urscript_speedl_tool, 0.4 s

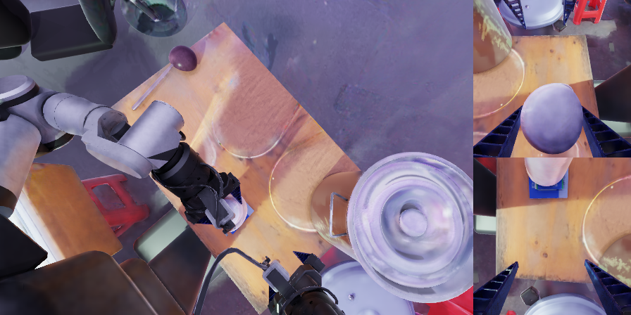R 127 580 -220, -19 96 18, 68 0 73, 96. L -19 538 -70, 47 70 -54, -75 0 -66, 77. Camera 761, 1 99 13, 100 -1 0

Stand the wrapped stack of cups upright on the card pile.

speedl(in_tool([0.000, 0.000, 0.000, 0.00, 0.00, 0.00]), a=5) # right
rq_move(19) # right
speedl(in_tool([-0.007, 0.000, 0.007, 0.00, 0.00, 0.00]), a=5) # left
rq_move(149) # left
